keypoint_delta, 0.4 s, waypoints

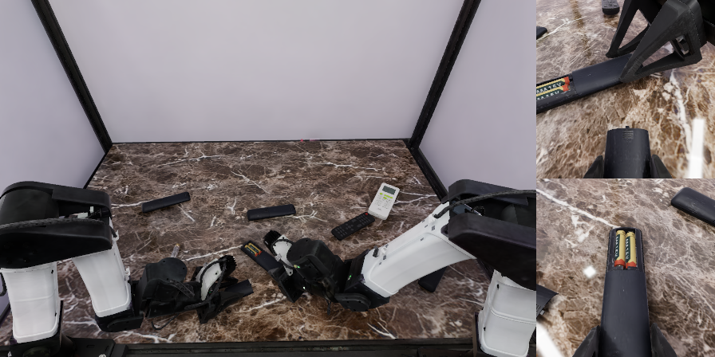R 20 638 376, -54 62 56, 69 -5 72, 37. L -78 648 329, 82 44 37, 41 0 -91, 36. Camera 663, 0 68 74, 100 1 0

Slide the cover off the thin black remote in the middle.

R495513492518495522466500469 L495500499499500501505500493
